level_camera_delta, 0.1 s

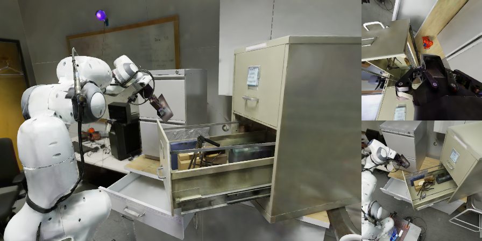R -109 203 1022, 57 81 15, -10 -11 99, 41. Camera 662, -1 25 97, 100 3 0

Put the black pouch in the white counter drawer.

R452574507498511486460
